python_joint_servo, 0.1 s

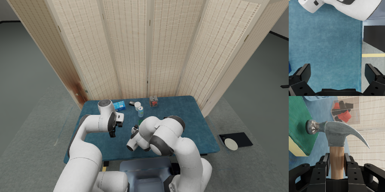R joints 44 30 3 -131 -96 108 31, 501 -28 87, 82 -51 -27, 18 -23 96, 22. L joints 0 -40 -1 -154 -1 113 46, 328 243 297, -2 0 -100, -100 2 2, 85. Camera -87 42 1128, 68 -3 -73, -4 -100 1
right.servo_j([0.765, 0.527, 0.045, -2.288, -1.683, 1.879, 0.537])
right.gripper.move(0.022)
left.servo_j([-0.004, -0.695, -0.018, -2.691, -0.017, 1.974, 0.796])
left.gripper.move(0.085)

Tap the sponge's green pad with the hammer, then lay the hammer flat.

right.servo_j([0.765, 0.600, 0.042, -2.229, -1.685, 1.872, 0.550])
right.gripper.move(0.000)
